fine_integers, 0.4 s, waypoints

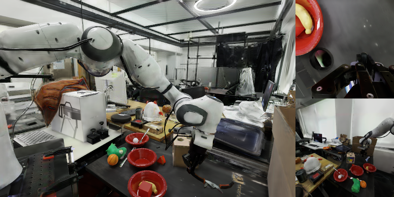R 654 -219 112, -9 17 -98, 98 -17 -12, 14. Camera 164 -563 564, 57 80 -21, 82 -58 1
65378,-21850,11236,-22647,-18932,-576,1368

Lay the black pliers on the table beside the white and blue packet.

69507,-22945,6736,-27239,-15455,98,47
